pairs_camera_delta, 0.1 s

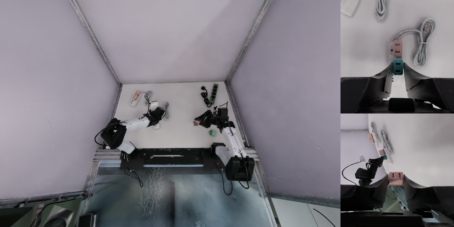R 213 54 894, -58 -17 80, 53 66 53, 41. L -120 22 1012, -11 -31 94, 98 -17 6, 26. Camera 958, -4 -50 -86

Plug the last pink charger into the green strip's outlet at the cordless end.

R: position x=-10 y=-10 z=-9 rotation rx=+1.6 ry=-4.8 rz=+2.1 grip=-13 | L: position x=+0 y=+0 z=+0 grip=-15
